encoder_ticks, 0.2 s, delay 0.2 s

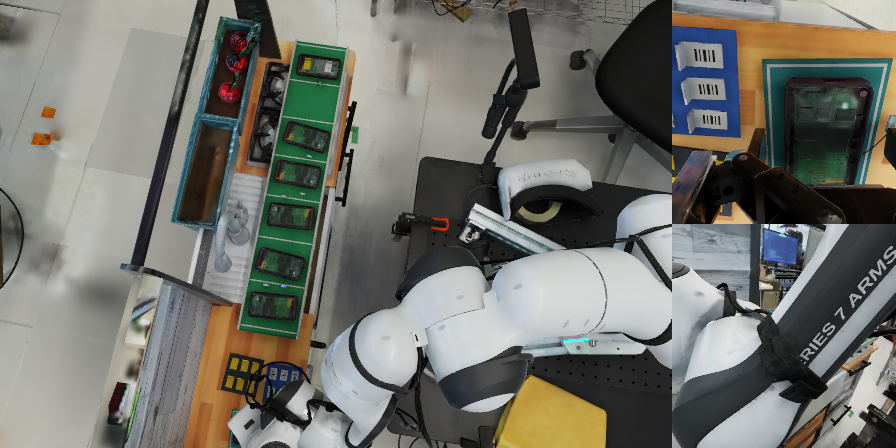R joints 19 69 15 -83 -47 155 58, 581 387 21, 17 2 -99, -14 99 0, 87. Camera 455 201 1291, 5 -24 -97, -98 -19 0
2266,2833,2217,1098,1516,3815,2708,87

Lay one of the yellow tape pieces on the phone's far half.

2245,2776,2229,1047,1520,3807,2702,85
